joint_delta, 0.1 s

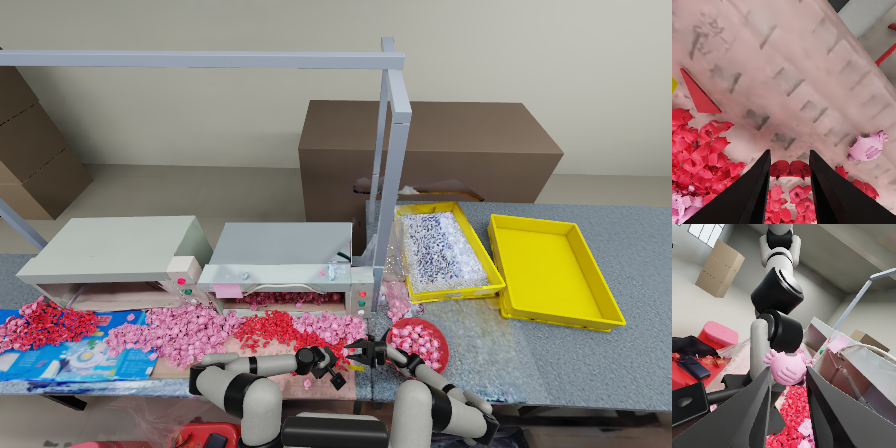R joints -12 52 -47 -98 23 -66 -51, 302 -22 217, -16 97 17, 83 4 56, 27. L joints -40 48 -82 -120 -47 25 -69, 304 68 31, 2 2 -100, -69 72 0, 31. Camera -105 -12 1255, 69 4 -72, 4 -100 -1

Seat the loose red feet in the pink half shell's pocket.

R501500500500498500502496 L487591563411616480530495
